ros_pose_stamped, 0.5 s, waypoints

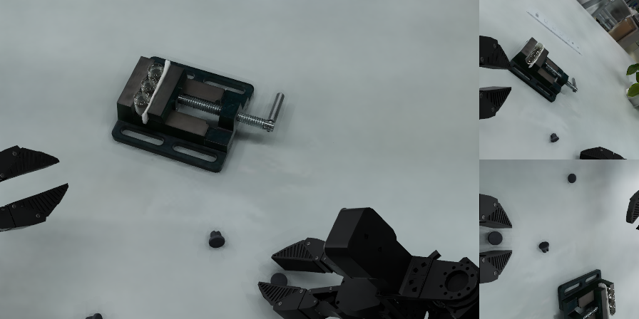R 421 -55 25, 25 67 -70, 94 -35 0, 31. L 478 203 107, 64 -55 -54, -77 -42 -48, 24. Camera 165 -36 772, 47 5 -88, 10 -99 0
right_pose: {position: {x: 0.4211, y: -0.0552, z: 0.0254}, orientation: {x: -0.757, y: -0.528, z: -0.317, w: 0.219}}
right_gripper: {position: 0.0310}
left_pose: {position: {x: 0.4775, y: 0.2035, z: 0.1074}, orientation: {x: 0.694, y: -0.539, z: 0.478, w: 0.024}}
left_gripper: {position: 0.0240}

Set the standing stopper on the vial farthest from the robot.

right_pose: {position: {x: 0.4208, y: -0.0538, z: 0.0252}, orientation: {x: -0.756, y: -0.530, z: -0.316, w: 0.219}}
right_gripper: {position: 0.0000}
left_pose: {position: {x: 0.4774, y: 0.2034, z: 0.1073}, orientation: {x: 0.694, y: -0.538, z: 0.477, w: 0.024}}
left_gripper: {position: 0.0237}
